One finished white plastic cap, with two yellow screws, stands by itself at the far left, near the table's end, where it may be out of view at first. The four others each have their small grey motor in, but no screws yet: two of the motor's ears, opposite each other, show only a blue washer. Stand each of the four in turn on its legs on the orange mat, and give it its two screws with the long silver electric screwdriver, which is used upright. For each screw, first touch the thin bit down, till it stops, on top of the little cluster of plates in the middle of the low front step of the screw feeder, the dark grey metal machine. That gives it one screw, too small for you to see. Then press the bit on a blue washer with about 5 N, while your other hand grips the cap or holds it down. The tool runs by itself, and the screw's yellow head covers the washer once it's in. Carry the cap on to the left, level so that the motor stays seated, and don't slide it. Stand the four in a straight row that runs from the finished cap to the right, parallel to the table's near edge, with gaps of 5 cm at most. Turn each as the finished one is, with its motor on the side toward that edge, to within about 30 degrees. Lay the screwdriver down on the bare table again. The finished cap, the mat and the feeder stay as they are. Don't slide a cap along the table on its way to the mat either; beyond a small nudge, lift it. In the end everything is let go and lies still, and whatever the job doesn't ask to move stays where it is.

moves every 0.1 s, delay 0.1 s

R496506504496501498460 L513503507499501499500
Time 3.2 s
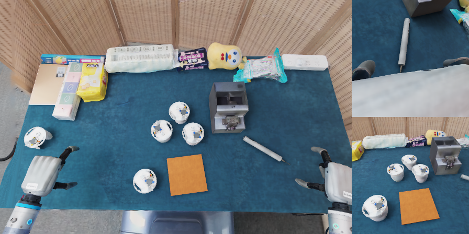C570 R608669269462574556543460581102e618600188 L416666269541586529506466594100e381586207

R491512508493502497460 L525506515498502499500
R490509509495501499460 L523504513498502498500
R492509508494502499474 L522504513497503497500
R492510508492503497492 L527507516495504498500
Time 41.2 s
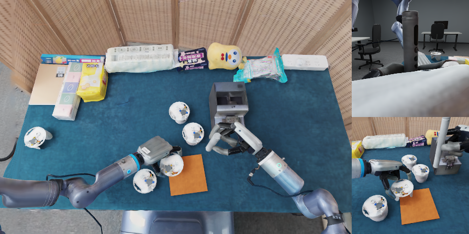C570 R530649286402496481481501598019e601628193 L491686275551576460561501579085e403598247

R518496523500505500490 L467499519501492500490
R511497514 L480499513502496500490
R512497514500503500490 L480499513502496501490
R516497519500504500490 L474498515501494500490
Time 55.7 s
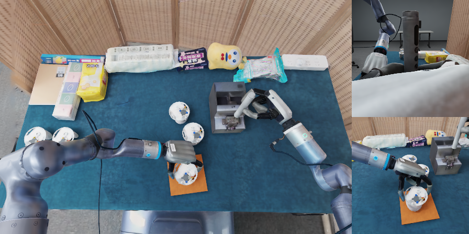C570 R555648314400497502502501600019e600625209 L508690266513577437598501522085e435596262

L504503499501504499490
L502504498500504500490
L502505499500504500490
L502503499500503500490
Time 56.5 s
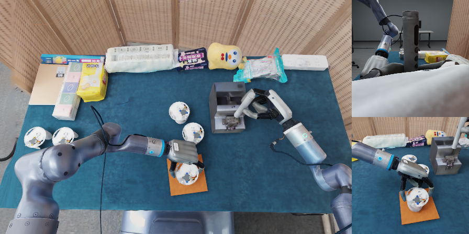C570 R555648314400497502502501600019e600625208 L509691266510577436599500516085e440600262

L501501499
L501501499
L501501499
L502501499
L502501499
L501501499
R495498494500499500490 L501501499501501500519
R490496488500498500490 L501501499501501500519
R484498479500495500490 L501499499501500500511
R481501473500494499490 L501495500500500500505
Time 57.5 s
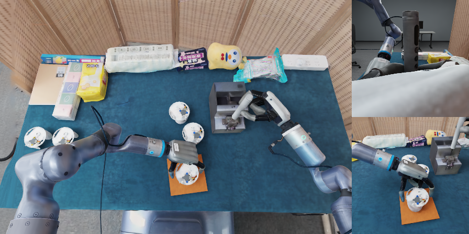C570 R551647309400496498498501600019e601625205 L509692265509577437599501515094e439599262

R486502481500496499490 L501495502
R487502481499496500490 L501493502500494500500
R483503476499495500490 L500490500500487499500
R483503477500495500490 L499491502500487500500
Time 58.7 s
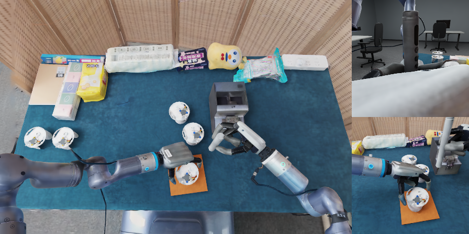C570 R529649282403497476476501597019e602627192 L508689266534580450583499556094e415600254

R482502477500495500490 L502497497496486498500
R482502479500495500490 L502497499496486497500
R478503476500494500490 L500498501499484499500
R480503478500495500490 L500500499499487499500
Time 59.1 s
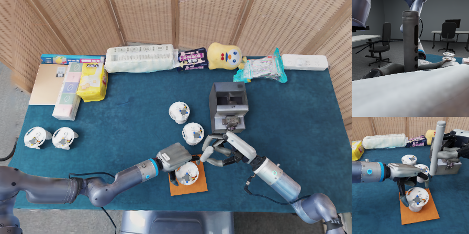C570 R520650272405497468468501595019e602628190 L509688266545578457570500572094e411606250

R482502484500496500490 L500500500498487499500
R483503487500496500490 L499500502500486500500
R483502487500496500490 L499500500499487499500
R490500493 L499500500499493499500
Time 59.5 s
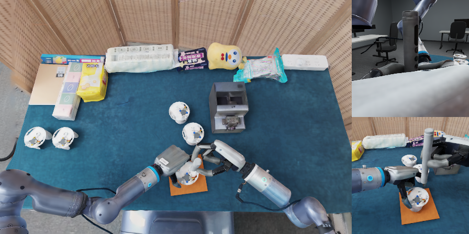C570 R514651267407497463463502593019e601629189 L509688265552577464557500582094e413610249

R492503495501498500490 L499500501500491500500
R492507496 L499500501501487501500
R492506495500498500490 L500500499499487500500
R496505497 L499502500499485499500
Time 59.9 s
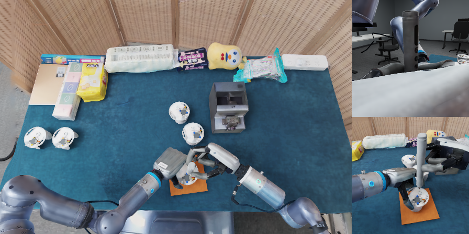C570 R510653265408497460460501592019e599630189 L509688265557577472543500590094e416618245

R498505499 L498503501500482500500
R499504500 L500505499500488500500
R499502500 L500505500500496499500
R499502499 L498506502
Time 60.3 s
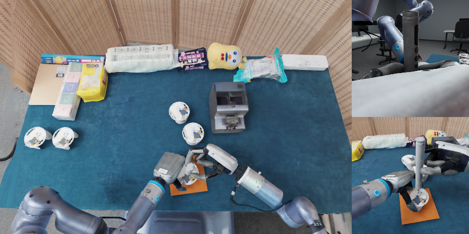C570 R510655264408497460460501592019e599631190 L509689265561577482529500596094e420626240

R499502499 L499506501
R499502500 L499505500
L499503500
hold
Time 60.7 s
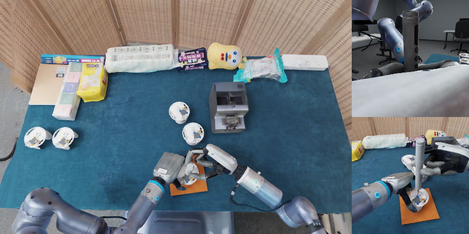C570 R510655264408497460460502592019e598631190 L509691265561577482528500596094e420627240

hold
hold
L500500501500500500463
L500500500500500500463
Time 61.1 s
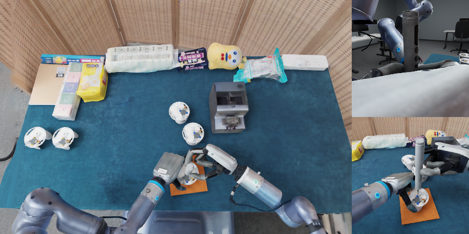C570 R509655264408497460460501592019e598631190 L509691265562577482528500596085e420627240

L499500500500500500480
L499500501500500500480
L499500500500500500480
L500501500
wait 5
R500502499
R499503497
R500503498
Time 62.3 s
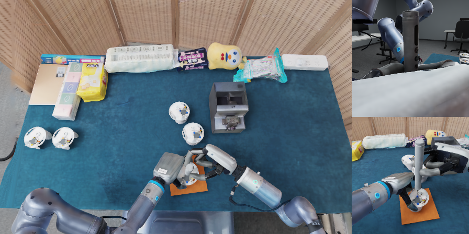C570 R509656264409497460460501591019e598631190 L509691265562577482529500596085e420627240

R500504499
R501504500
R501503500
R500503500
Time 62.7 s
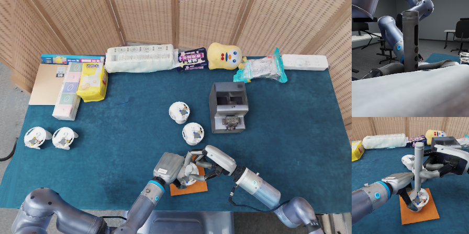C570 R509657264409497460459501591019e597632190 L509691265562577482529500596085e420627240

R500503500
R501503500
R502503500
R502504501
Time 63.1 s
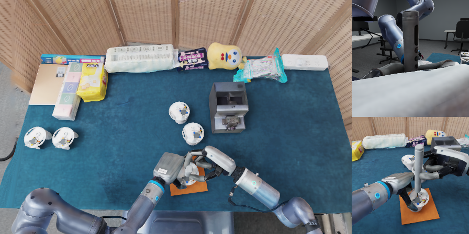C570 R509658263409497459459501591019e597632190 L509691265562577482529500596085e420627240

R502505501
R502505500
R503506501
R503508501
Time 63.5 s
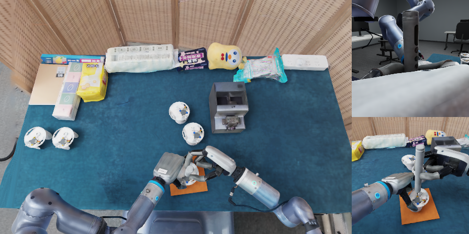C570 R510658263409496459459500591019e596633190 L509691265562577482529500596085e420627240

R503509501
R500500500500500500490
hold
hold
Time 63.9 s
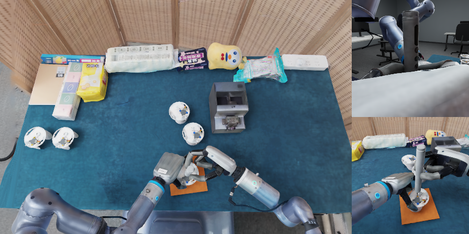C570 R510658264409495459459500591019e596633190 L509691265562577482529500596085e420627240

hold
hold
R503493502500501500490
R504484504500503500490
R512482514500505500490
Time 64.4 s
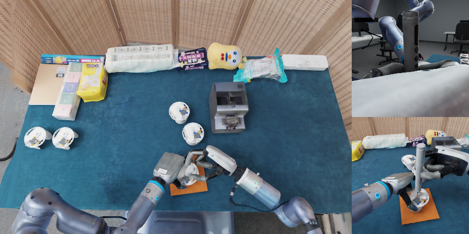C570 R510655264408496461461500592019e597632190 L509691265562577482529500596085e420627240

R520486524500506500490
R519491522500506500490
R518493521500505500490
R521494525500506500490
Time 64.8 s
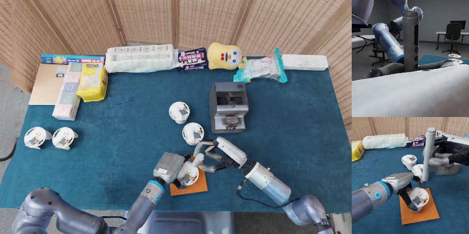C570 R518651272405496468468501595019e600630190 L509691265562577482529500596085e420627240

R522494527500506500490
R521495526499506501490
R522495527500506501490
R522495526500506500490
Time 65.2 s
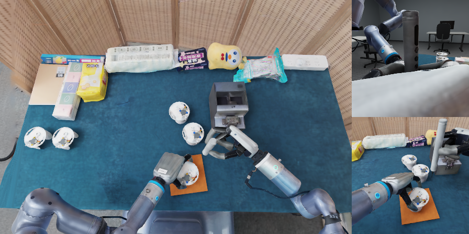C570 R528650283403496477477501597019e601628193 L509691265562577482529500596085e420627240

R522494526500506500490
R522494527500506500490
R521494526500506500490
R521495526500506500490
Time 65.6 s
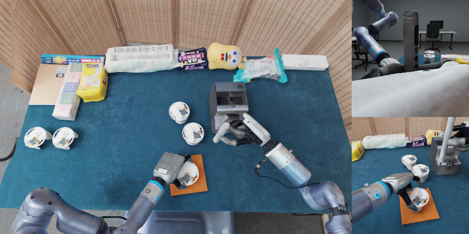C570 R537649293401496485485502599019e602627198 L509691265562577482529500596085e420627240

R523496528500506501490
R522496527500506501490
R519497526500506500490
R517499524500505500490
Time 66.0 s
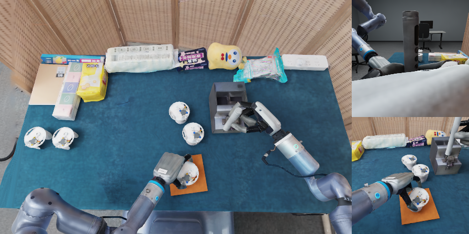C570 R546648304400496494493502600019e602626203 L509691265562577482529500596085e420627240

R515499521500505501490
R510499515501503501490
R507501511501502501490
R506503509500502501490
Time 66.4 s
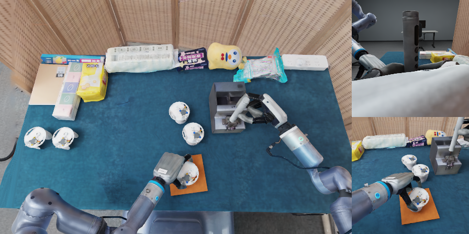C570 R551649311400497499499502600019e601625207 L509691265562577482529500596085e420627240

R505503508500502500490
R504502506
R504501505500501501490
R504502503
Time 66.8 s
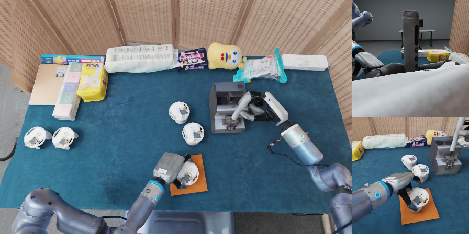C570 R554651313400497501501503600019e599626209 L509691265562577482529500596085e420627240

R503503502501501501490
R503503502
R502503501
R501503501
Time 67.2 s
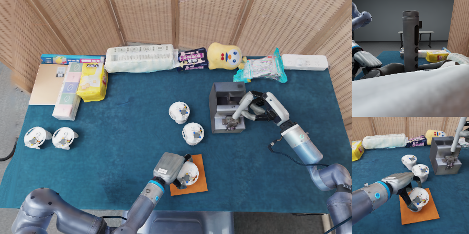C570 R555652313400496501501502600019e598626210 L509691265562577482529500596085e420627240

R501502501
R501502500
R501503500
R501503500
R501502500
R501502500
R501502500
R497493496
R494483492499498499490
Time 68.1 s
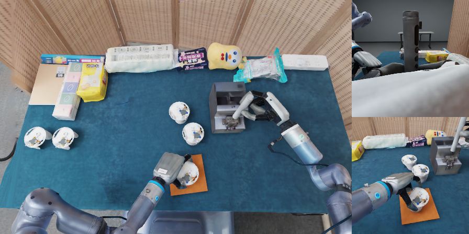C570 R554652313400497502502502600019e599626209 L509691265562577482529500596085e420627240

R487484481500495500490
R481490474501494501490
R479496472500494501490
R479496473500494502490
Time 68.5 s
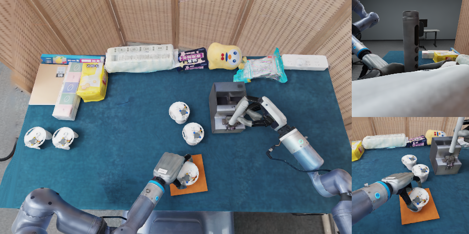C570 R547649304400498495495503600019e602625203 L509691265562577482529500596085e420627240

R479496471500493502490
R478497470500493501490
R486496482501496501490
R487496483501496502490
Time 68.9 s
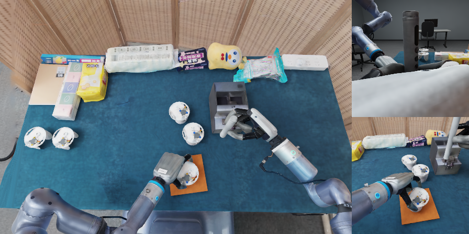C570 R540649294401498487487503599019e603626197 L509691265562577482529500596085e420627240

R481497476500495502490
R475497469500493501490
R486496481500496501490
R487496482500496502490
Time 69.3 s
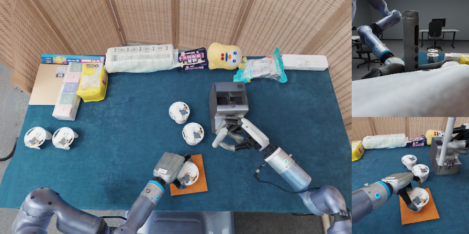C570 R532650286402497480480503598019e603626193 L509691265562577482529500596085e420627240

R482498476500495501490
R476498470501493501490
R486496482500496502490
R486496482500496502490
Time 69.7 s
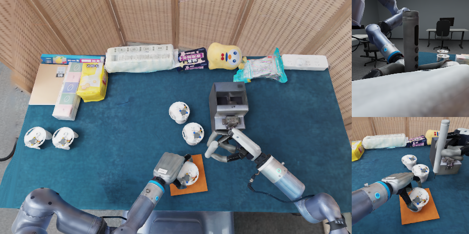C570 R525650277403498474474503597019e603627189 L509691265562577482529500596085e420627240

R481497475500495502490
R477497469500493502490
R486496482500496502490
R487496484500497501490
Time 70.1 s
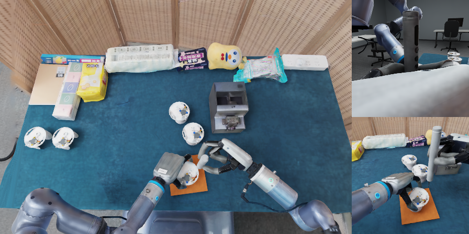C570 R518651268405497468468503595019e602628186 L509691265562577482529500596085e420627240

R485497481500496501490
R484497479500495502490
R487496484500496502490
R492495489500497502490
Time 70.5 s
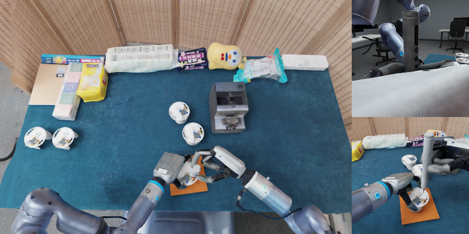C570 R513651261407497463463503593019e601628184 L509691265562577482529500596085e420627240

R494498492
R494500492500498501490
R493500492
R494499493
